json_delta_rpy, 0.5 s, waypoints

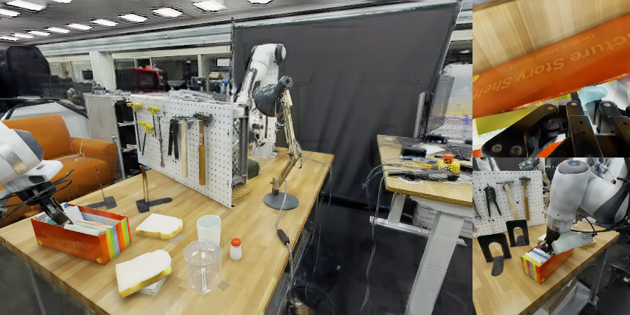R 424 265 79, 34 -8 -94, 24 97 1, 13. Camera 141 -463 486, 83 46 -30, 49 -87 1

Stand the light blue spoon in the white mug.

{"arm": {"position": {"x": -10.3, "y": -4.7, "z": 87.8}, "rotation": {"roll": 0.3, "pitch": 1.4, "yaw": 6.1}, "grip": 0.00}}
